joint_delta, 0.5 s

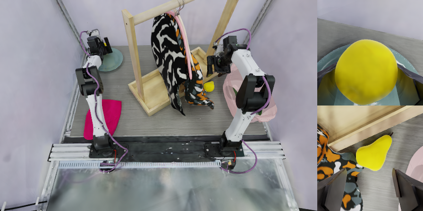R joints -1 108 94 -54 -10 -6, 413 -283 123, 37 17 -91, 14 -98 -13, 69. L joints 11 148 121 5 5 -7, 691 415 65, 92 8 -39, 15 -98 15, 75. Camera -193 33 902, 46 1 -89, 0 -100 -1

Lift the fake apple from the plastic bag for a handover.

R505585495478499574499 L498515483537495492460
